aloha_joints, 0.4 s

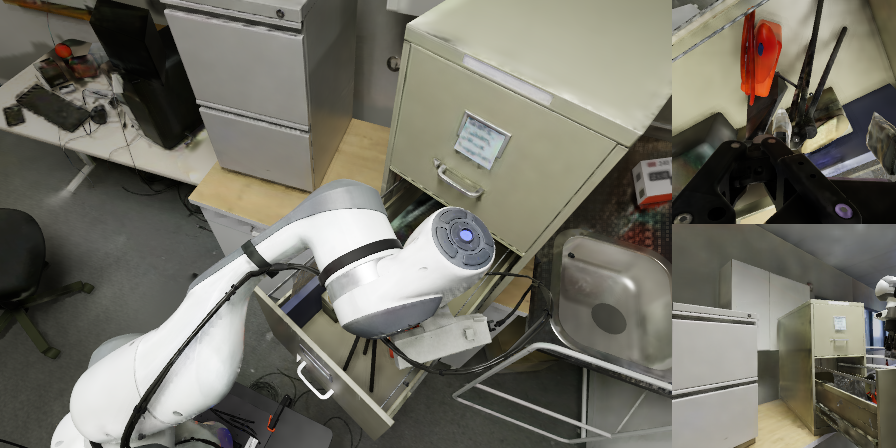R joints 3 -2 -49 -74 9 72 -83, 369 -337 445, 12 14 -98, -64 77 3, 54. Camera 97 -355 1103, 51 24 -83, 42 -91 0
[0.051, -0.042, -0.861, -1.284, 0.154, 1.250, -1.454, 0.69]

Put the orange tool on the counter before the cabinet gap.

[-0.059, 0.210, -0.912, -1.149, 0.270, 1.306, -1.451, 0.69]
